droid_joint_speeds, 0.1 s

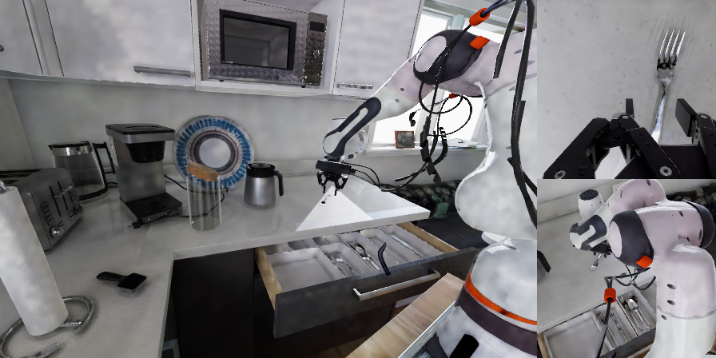R joints -35 32 18 -106 -20 141 52, 634 -210 58, 7 -8 -99, 84 55 2, 49. Camera -39 530 437, 82 -48 -32, -49 -87 4

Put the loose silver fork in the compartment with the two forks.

[0.07, 0.07, -0.05, 0.11, -0.03, -0.02, 0.14, 0.43]
